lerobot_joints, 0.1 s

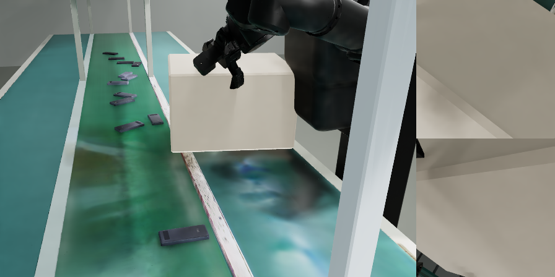R joints -71 -148 80 -120 68 -61 -44, 174 -422 294, 59 59 -56, 7 64 76, 108. L joints -113 25 -101 -136 -133 -26 19, 229 -186 267, -15 -72 -68, 49 -65 58, 108. Camera 562 998 566, -22 -90 -38, -97 24 0
{"right_j1.pos": -71.0, "right_j2.pos": -147.8, "right_j3.pos": 80.1, "right_j4.pos": -120.1, "right_j5.pos": 67.9, "right_j6.pos": -60.6, "right_j7.pos": -44.1, "right_grip.pos": 100, "left_j1.pos": -113.2, "left_j2.pos": 24.7, "left_j3.pos": -101.1, "left_j4.pos": -135.7, "left_j5.pos": -133.1, "left_j6.pos": -25.7, "left_j7.pos": 19.2, "left_grip.pos": 100}

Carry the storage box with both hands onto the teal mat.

{"right_j1.pos": -72.1, "right_j2.pos": -148.9, "right_j3.pos": 80.6, "right_j4.pos": -122.0, "right_j5.pos": 67.7, "right_j6.pos": -62.1, "right_j7.pos": -48.2, "right_grip.pos": 100, "left_j1.pos": -113.2, "left_j2.pos": 23.8, "left_j3.pos": -98.5, "left_j4.pos": -136.7, "left_j5.pos": -132.1, "left_j6.pos": -26.2, "left_j7.pos": 16.0, "left_grip.pos": 100}
